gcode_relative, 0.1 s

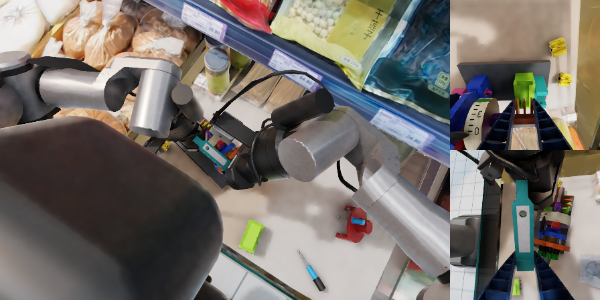R 290 -10 185, -16 47 -87, 99 4 -16, 24. L 334 122 96, 16 -4 -99, 22 97 0, 24. Camera 112 -112 886, 28 18 -94, 54 -84 0

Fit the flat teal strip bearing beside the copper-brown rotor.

T1 G91 G1 X0.0 Y0.0 Z0.0 A-0.2 B0.1 C0.0 S0.0
T2 G91 G1 X-0.1 Y1.1 Z-0.1 A0.3 B-0.1 C0.0 S0.0
